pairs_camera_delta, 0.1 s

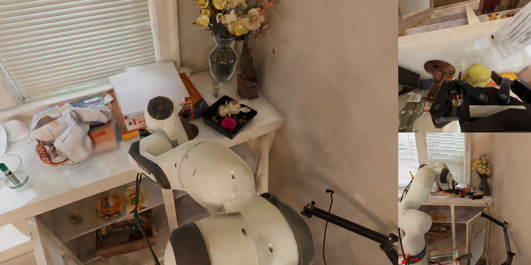R -153 11 985, -15 22 96, -96 20 -20, 85. Camera 749, 0 -69 -72

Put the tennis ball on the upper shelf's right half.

position x=-1 y=+0 z=+0 rotation rx=+0.3 ry=-0.1 rz=+0.0 grip=+1
